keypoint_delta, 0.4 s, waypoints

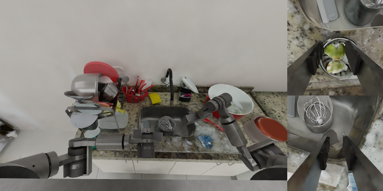R 313 775 451, -8 97 25, 95 0 31, 22. L 26 807 353, 3 95 31, 99 0 -11, 35. Base. Camera 846, 0 74 68, 100 0 0

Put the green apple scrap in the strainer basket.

R500500500496500499505500502 L499505500513500498485500501 B500500500
